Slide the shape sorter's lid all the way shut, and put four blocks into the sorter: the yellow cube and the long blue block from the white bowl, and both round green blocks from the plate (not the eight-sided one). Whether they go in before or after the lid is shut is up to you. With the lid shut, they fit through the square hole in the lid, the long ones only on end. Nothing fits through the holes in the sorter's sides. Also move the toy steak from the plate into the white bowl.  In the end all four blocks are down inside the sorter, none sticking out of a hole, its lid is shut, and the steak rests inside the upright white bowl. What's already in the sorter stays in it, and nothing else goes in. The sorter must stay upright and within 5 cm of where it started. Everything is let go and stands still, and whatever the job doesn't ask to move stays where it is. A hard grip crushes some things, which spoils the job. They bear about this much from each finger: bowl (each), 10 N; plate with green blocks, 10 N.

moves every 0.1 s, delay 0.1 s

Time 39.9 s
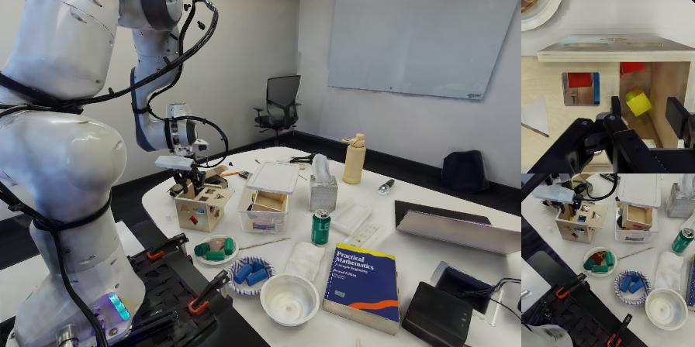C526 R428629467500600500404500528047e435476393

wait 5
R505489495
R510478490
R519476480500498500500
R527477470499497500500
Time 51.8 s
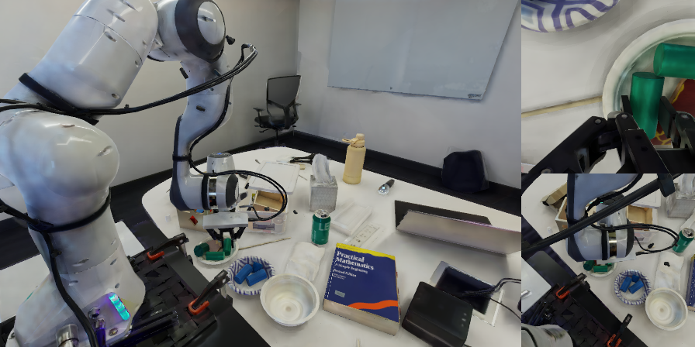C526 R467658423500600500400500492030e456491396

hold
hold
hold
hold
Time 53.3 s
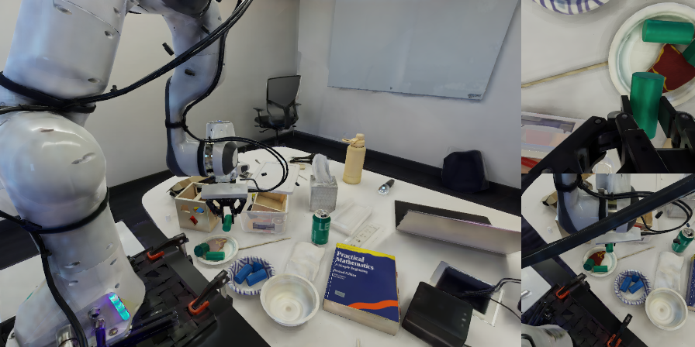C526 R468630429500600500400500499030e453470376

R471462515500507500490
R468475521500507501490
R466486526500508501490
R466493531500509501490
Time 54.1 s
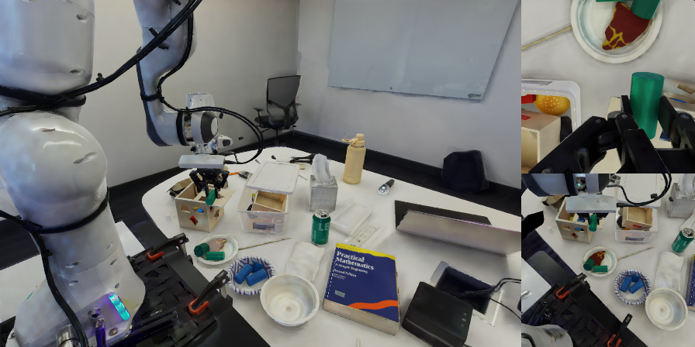C526 R452617445501600500400501509030e442463373

R467508543500510502490
R467509543499511502490
R467509543499511501490
R467510543499511501490
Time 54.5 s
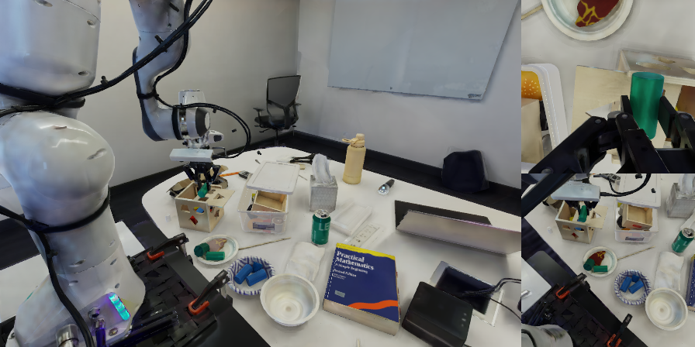C526 R443617457501600500401501516030e440466379

R467511543500510501490
R467512543500510501490
R477512531499508501490
R479516528499507501490
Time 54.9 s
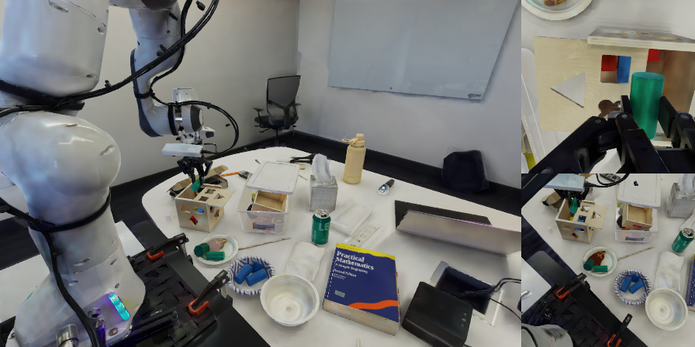C526 R434617468500600501403500522030e438470385

R481518525499506501490
R481519524499506501490
R485517518499505501490
R489516512499505500490
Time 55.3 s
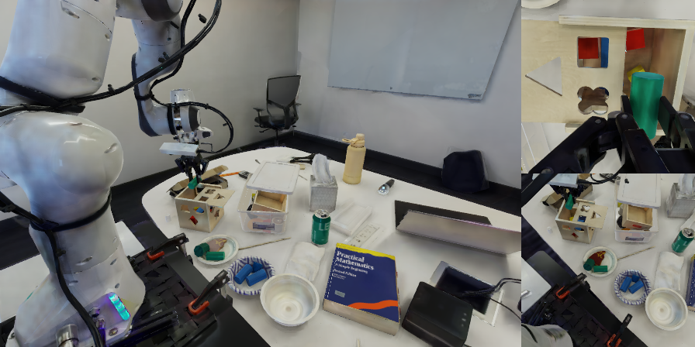C526 R431619474500600501403500525030e437473389

R493515507499504500490
R495515504499504500490
R495515503500503500490
R494515503500503500490
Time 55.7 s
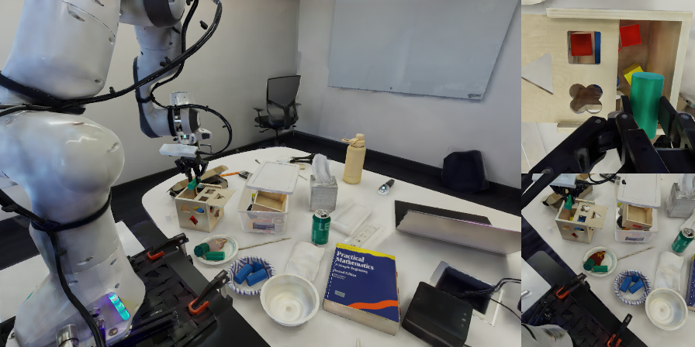C526 R430621475500600500403500526030e437475391

R494516504500503500490
R494516505500503500490
R494517505501503500490
R495518505501503500490
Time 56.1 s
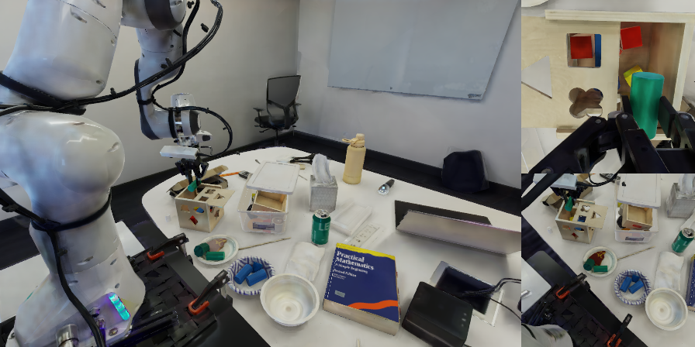C526 R430623474499600499403500526029e437476392

R496518504501503500490
R497518504501503500490
R498518505502503499490
R497516505502502499490
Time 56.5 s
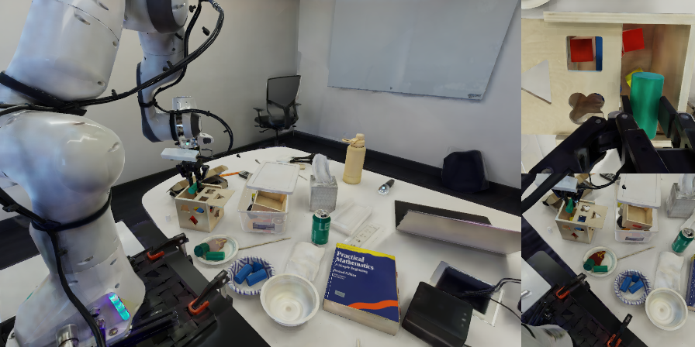C526 R431626474499600498404500526029e438477393

R496514505
R495511506
R496510506
R496509506
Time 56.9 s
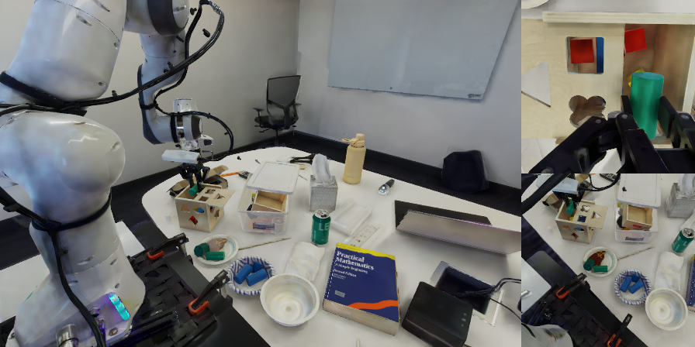C526 R431627474499600499404500527029e437478394

R496509504
R497506503
R499503502
hold
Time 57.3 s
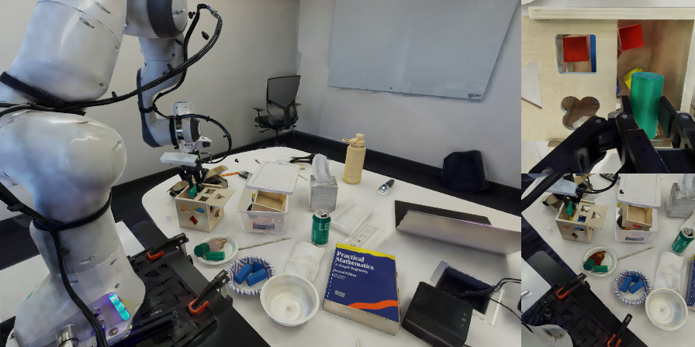C526 R430629475500600500404500528029e436480396

R502499500
R501499499
hold
hold
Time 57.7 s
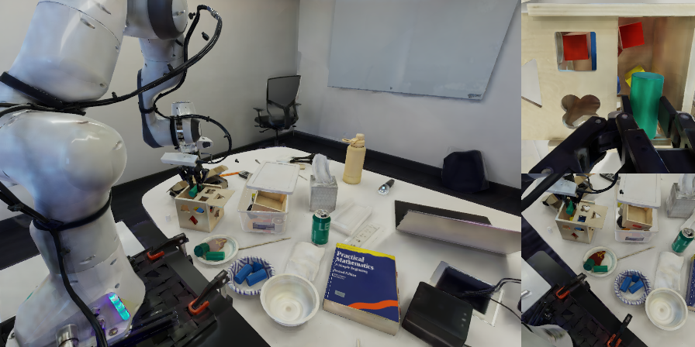C526 R430630475500600500404500528029e436480396

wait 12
R500499499500500501514
R500499499500500501511
R500498499500500500511
hold
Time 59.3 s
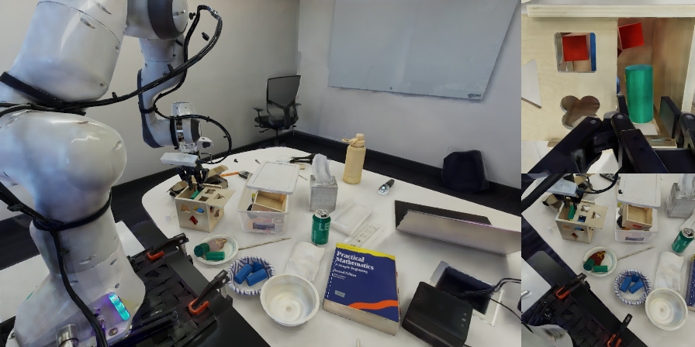C526 R430630475500600500404500528040e436480396

hold
hold
hold
hold
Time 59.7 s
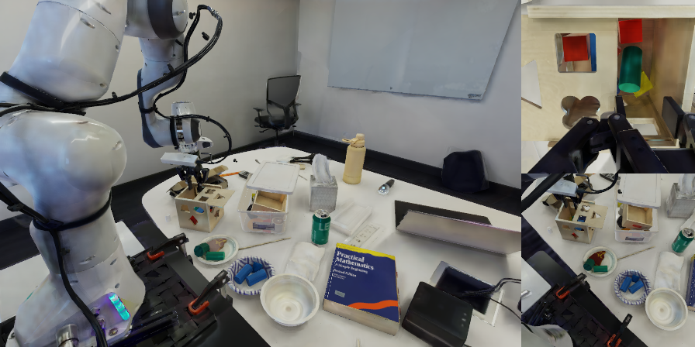C526 R430629475500600500404500528040e436480396

hold
hold
hold
R503490494
R506479488
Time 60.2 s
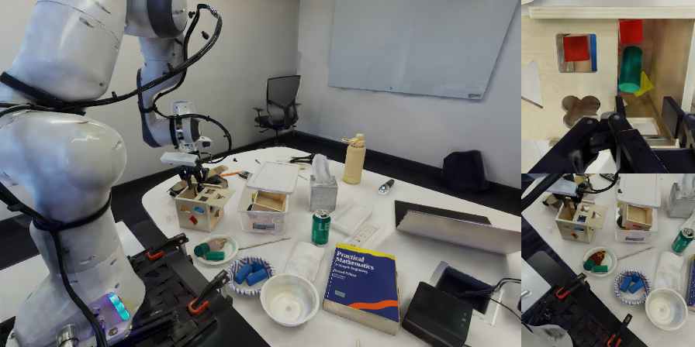C526 R430629475500600500404500528040e436478395

R511476477500503500500
R515477467500506500500
R517484459499513501500
R516490456500520501500
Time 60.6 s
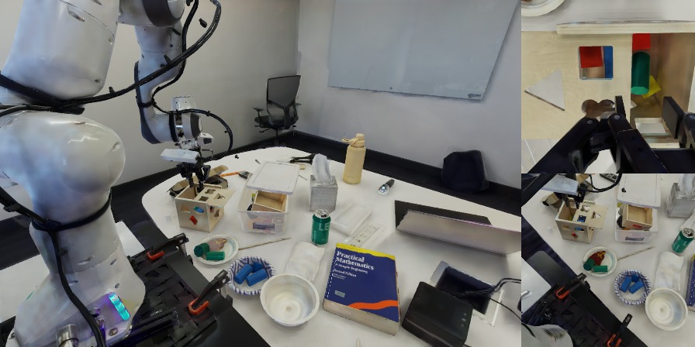C526 R434623468501600500405501532040e437473390

R516495455500525501500
R516497456500527501500
R517498457501528501500
R518498459501528501500
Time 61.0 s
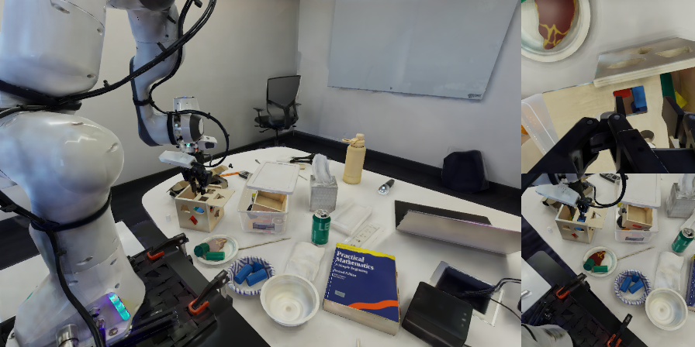C526 R439623455500600499416501554040e436468384

R518499459501528500500
R518500460501528500500
R518501461501529500500
R518502462501529500500
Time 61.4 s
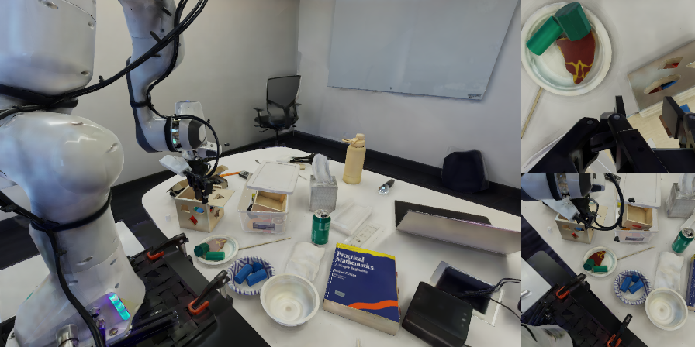C526 R445624442500600499434500575040e436465379

R518504462501528500500
R518505463501528500500
R517508464501528500500
R517510465501528499500
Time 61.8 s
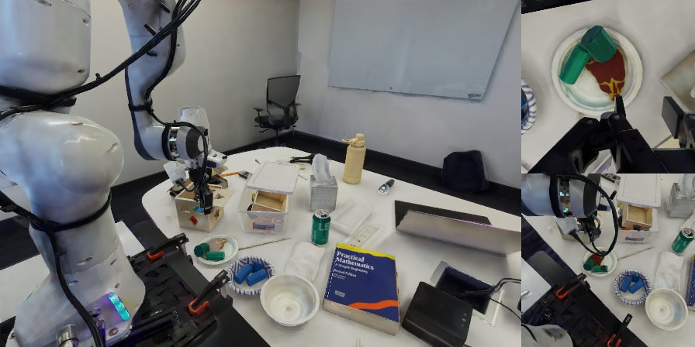C526 R450627429499600500457500590040e437464377

R517515467501528499500
R517518469500528499500
R515524475500527499500
R513527481500524499500
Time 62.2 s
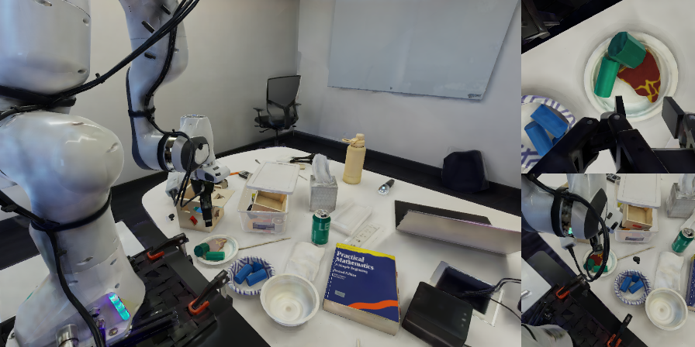C526 R454630418499600500484500599040e439465378

R511528487500520499500
R509523494500514499500
R508521498500509499500
R509520500500506499500
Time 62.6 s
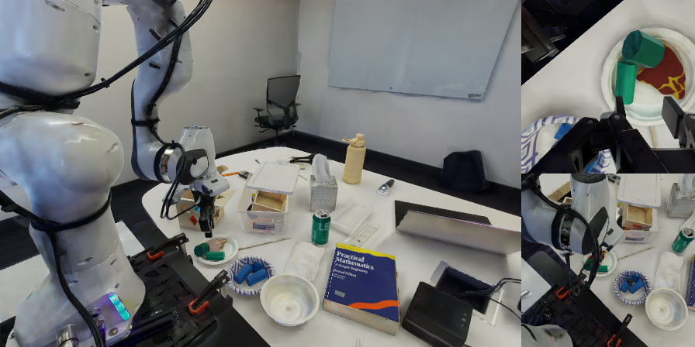C526 R455636414500600500499500600040e441468382

R509519502500504499500
R510519503500503499500
R511518504500503499500
R511518505500503499500
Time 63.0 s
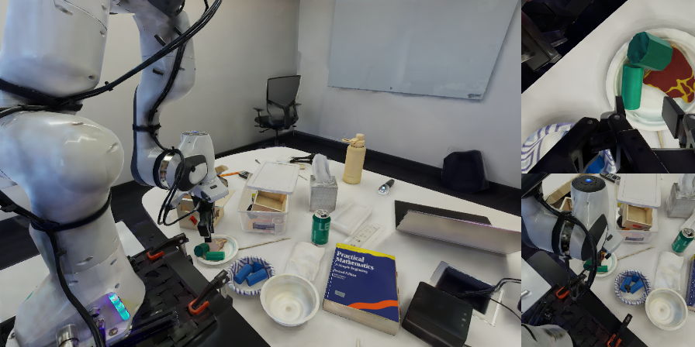C526 R455639412500600501500499600040e442471385

R511518505499503499500
R511518505
R510515506
R510512507
